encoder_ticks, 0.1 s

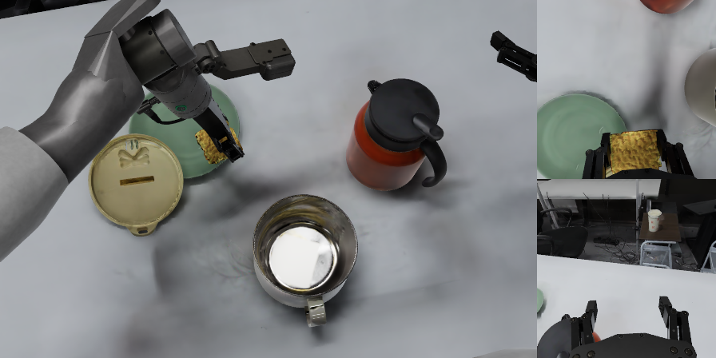R joints -2 7 35 -124 -6 48 55, 468 -336 305, 93 25 -26, 26 -97 -3, 72. L joints -83 21 96 -68 -38 51 -54, 498 35 124, 2 -27 -96, -98 -19 4, 53. Camera 133 61 870, 36 -8 -93, -23 -97 0
2030,2125,2449,640,1975,2591,2673,72,1101,2288,3141,1278,1618,2624,1436,53

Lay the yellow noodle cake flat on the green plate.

2030,2125,2449,640,1975,2591,2673,72,1116,2271,3119,1340,1602,2652,1463,47
